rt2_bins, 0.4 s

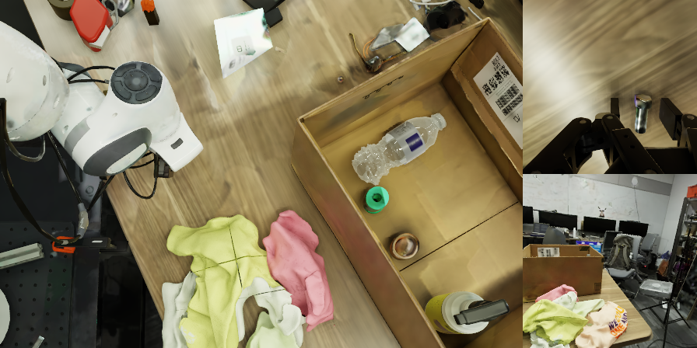R 323 318 19, -1 -1 -100, 8 100 -1, 40. Camera 494 0 1089, 0 25 -97, 100 -1 0

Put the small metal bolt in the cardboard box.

0 128 128 127 128 128 128 133
